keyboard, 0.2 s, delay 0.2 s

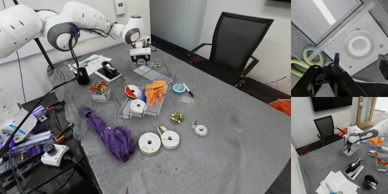R -65 586 996, 2 100 10, -100 2 1, 65. Camera 629, -4 68 73, 100 6 0

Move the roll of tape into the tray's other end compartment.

> a1 f4 s3 k1 e2 x1
